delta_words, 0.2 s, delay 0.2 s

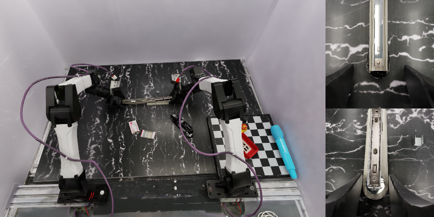R 22 813 590, -92 38 -4, -4 2 100, 36. L -238 815 579, 84 53 3, 5 -1 -100, 73. Camera 835, -2 84 55, 100 2 0

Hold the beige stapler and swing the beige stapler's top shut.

R right 1 down 2 near 1 tipaway 0 close 36 L right 2 up 2 tipaway 0 close 9
